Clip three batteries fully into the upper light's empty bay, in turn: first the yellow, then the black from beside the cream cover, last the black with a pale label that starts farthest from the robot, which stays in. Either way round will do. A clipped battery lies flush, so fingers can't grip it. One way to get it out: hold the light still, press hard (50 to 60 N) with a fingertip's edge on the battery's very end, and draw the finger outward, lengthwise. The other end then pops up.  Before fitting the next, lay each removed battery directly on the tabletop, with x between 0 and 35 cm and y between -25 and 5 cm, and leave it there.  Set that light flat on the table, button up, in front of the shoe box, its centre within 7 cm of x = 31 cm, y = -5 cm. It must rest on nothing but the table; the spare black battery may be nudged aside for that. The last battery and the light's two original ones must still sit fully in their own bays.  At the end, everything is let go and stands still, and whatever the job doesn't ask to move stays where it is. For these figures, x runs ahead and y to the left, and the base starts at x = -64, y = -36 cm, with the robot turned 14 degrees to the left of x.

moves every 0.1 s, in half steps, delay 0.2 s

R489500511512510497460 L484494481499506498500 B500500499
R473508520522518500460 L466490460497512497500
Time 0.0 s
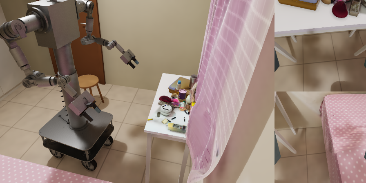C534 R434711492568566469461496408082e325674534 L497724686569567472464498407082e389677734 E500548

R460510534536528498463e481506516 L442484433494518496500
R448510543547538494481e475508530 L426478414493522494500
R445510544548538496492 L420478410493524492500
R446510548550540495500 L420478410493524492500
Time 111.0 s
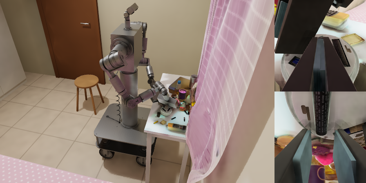C534 R567769588529584545416500555020e487720537 L557768588539529413409500460000e520723709 E500548

R500506498 L497508505
R500500500 L497508503
R500500500 L499506502
L499506502
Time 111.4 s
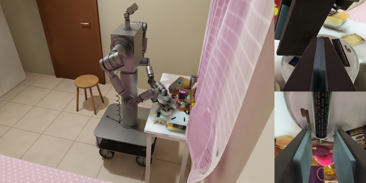C534 R567769588529584546416499554020e487720537 L557768588539529413409500460000e520723709 E500548

L497508503
R502502500 L499508502
R502506500 L499508502
R500504500 L497506505
L497508505
L497508503
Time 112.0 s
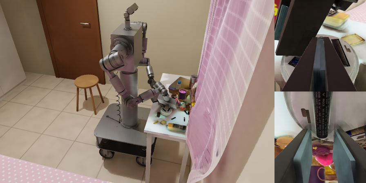C534 R568770588529584546416499554019e487720537 L557768588539529413409500460000e520723709 E500548

L497508503
L499508502
L499508502
L497506503
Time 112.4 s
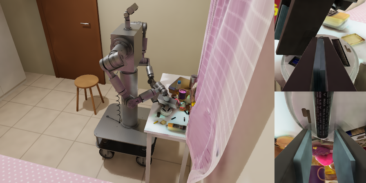C534 R568770588529584546416499554019e487720537 L557768588539529413409500459000e520723709 E500548

L497506503
L497508503
L497508503
R500502498500500500481 L499508502
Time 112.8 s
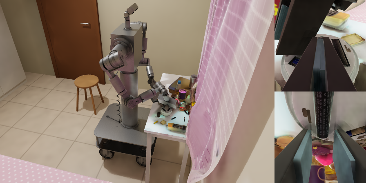C534 R568770588529584546416499554019e487720537 L557768588539529413409500459000e520723709 E500548

R500502498500500500481 L499508502
R500502500500500500492 L497508503
R500502500500500500492 L497508503
R500502500500500500492 L497506503
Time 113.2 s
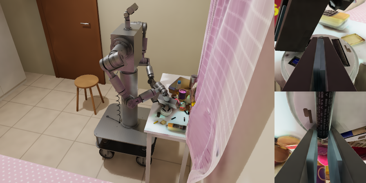C534 R568770587529584546416500554009e487720537 L557768588539529413409500459000e520723709 E500548

L497508503
L499508502
L497506503
L497508503
L497508503
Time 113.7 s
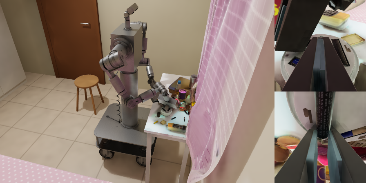C534 R568770588529584546416500554009e487720537 L557768588539529413409500459000e520723709 E500548

L497506503
L499508502
L499508502
L497508503
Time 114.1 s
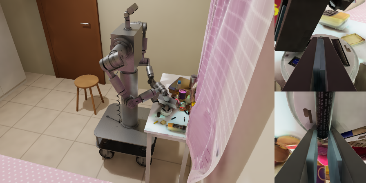C534 R568770588530584546416500554009e487720537 L557768588539529413409500459000e520723709 E500548

L497508503
R500496500 L497506503
R500490500 L497506503
R500484502 L497508503
R500482502 L499508502
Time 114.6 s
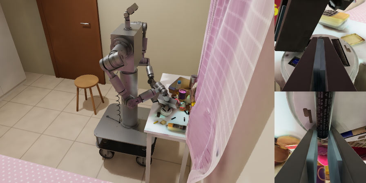C534 R568769587529584546416500554009e487720537 L557768588539529413409500460000e520723709 E500548

R500480500 L499508504
R500476498 L497508505
R491482482 L499508502
R483488465 L499508502
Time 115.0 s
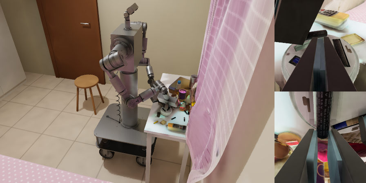C534 R567766587529584545416500554009e487719536 L557768588539529413409500460000e520723709 E500548

R465498443493500504492 L497506503
R451506428486502510492 L497506503
R438522452488502509492 L499508504
R427538481489502507492 L499508504
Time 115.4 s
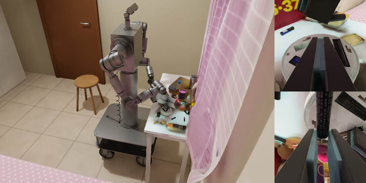C534 R561763578527587542416500554009e483720531 L557768588539529413409500460000e520723709 E500548

R420548493489502507492e434522515 L499508502
R419550496489500507492e433520519 L499508502
R437550497493500506492 L497506503
R457552494 L497508503
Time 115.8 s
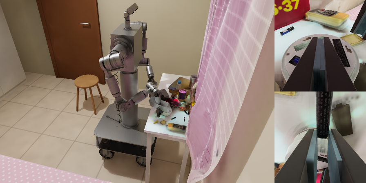C534 R546772573523591534417500556009e472722530 L557768588539529412409500460000e520723709 E500548

R478538495 L499508504
R491526498 L499506504
R498512499 L497508503
L497508503
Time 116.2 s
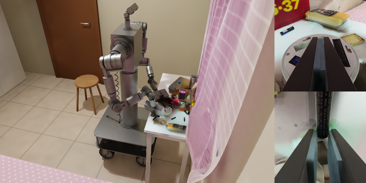C534 R538781572521592532417500556009e463724531 L557768588539529412408500460000e520723709 E500548

L499508502
L499508502
L499506502
L497508505
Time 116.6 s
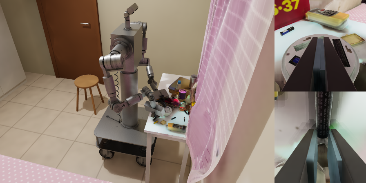C534 R538781572521592532417500556009e463724531 L557768588539529413409500460000e520723709 E500548

L497508505
L499506502
L499508502
L497508503
L499506502
L499508504
R500500500500500500540 L497508503
R500500500500500500540 L497508503
R502502500500500500534 L499508504
R500502500500500500514 L499506502
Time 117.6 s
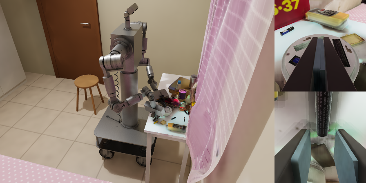C534 R538781572521592532417500556031e463724531 L557768588539529413409500460000e520723709 E500548

L499508502
L499508504
L497506503
L497506503
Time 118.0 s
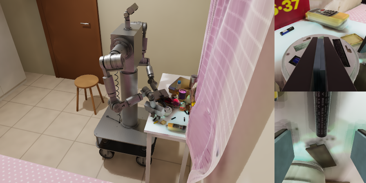C534 R538781572521592532417500556055e463724531 L557768588539529412408500460000e520723709 E500548

R502476500 L499508504
R502452500 L499508502
R527440491500516500500 L499508502
R551436483500530500500 L497508503
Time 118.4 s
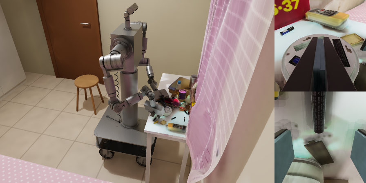C534 R537778572520593531417500555055e464724531 L557768588539529413408500460000e520723709 E500548

R580462476500544500500 L497506503
R597492467500556500500 L499508504
R599500469500556502500 L499508504
R600500471499556502500e569490555 L499506502
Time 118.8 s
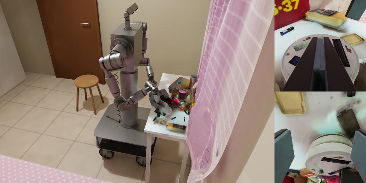C534 R550769567527593524436499576055e474723534 L557768588539529413408500460000e520723709 E500548

R602498487499556502500e576484563 L497508503
R603498507500556502500 L497508503
R604496511500556502500 L499508502
R604496511499556502500 L499508502
